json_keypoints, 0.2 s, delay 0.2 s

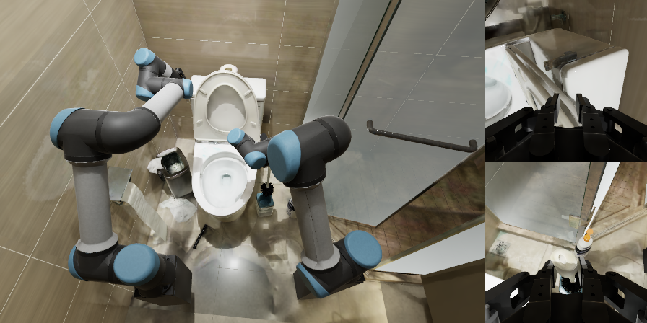R 502 -138 581, 8 -58 -81, -99 -16 2, 25. L 828 259 783, 35 -39 -85, 86 -22 46, 22. Camera -186 43 1641, 55 -4 -84, -6 -100 0
{"right": {"points": [492.4, -69.2, 678.4, 524.1, -134.8, 580.4, 479.8, -142.0, 581.2]}, "left": {"points": [785.5, 306.3, 885.5, 845.9, 254.8, 793.1, 809.6, 264.1, 773.8]}}

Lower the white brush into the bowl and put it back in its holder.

{"right": {"points": [496.8, -77.7, 643.6, 512.2, -144.9, 544.9, 491.8, -146.5, 545.0]}, "left": {"points": [778.7, 311.1, 879.7, 841.1, 261.5, 788.5, 815.2, 270.3, 771.7]}}
